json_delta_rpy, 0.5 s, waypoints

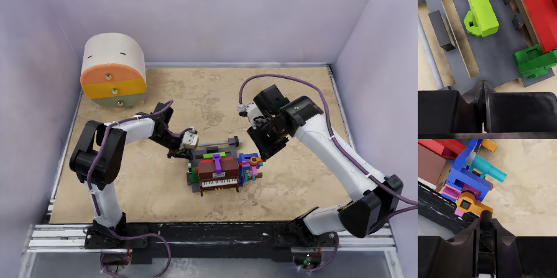R 207 -165 207, 17 19 -97, 61 -79 -5, 16. L 279 71 40, -20 -79 -58, -97 22 3, 0. Camera -162 13 966, 49 -1 -87, -1 -100 0

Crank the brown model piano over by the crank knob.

{"right": {"position": {"x": -9.6, "y": 1.9, "z": 2.0}, "rotation": {"roll": 0.4, "pitch": -0.3, "yaw": 0.3}, "grip": 0.00}, "left": {"position": {"x": -5.6, "y": 16.2, "z": -24.4}, "rotation": {"roll": 5.7, "pitch": 1.6, "yaw": 1.1}}}
